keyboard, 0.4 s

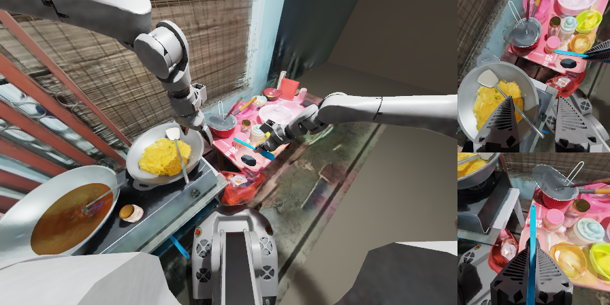R 148 577 451, -39 87 29, 60 0 80, 15. L -138 408 387, -3 98 20, 91 11 -40, 114. Base. Head 0 54. Camera 619, -1 80 60, 100 1 0

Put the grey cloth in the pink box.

R> d2 f3 s3 x5
